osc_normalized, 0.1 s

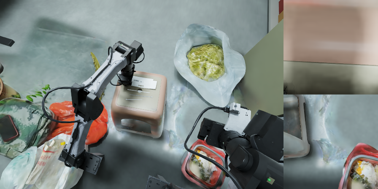R 277 -273 711, 48 0 -88, 1 -100 0, 94. L 455 139 496, 0 9 -100, 98 18 2, 67. Camera 127 -57 1199, 36 12 -93, 32 -95 0

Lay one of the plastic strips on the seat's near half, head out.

[0.000, 0.000, 0.000, 0.000, 0.000, 0.000, -1.00, 0.002, 0.003, 0.000, 0.000, 0.000, 0.000, -0.41]
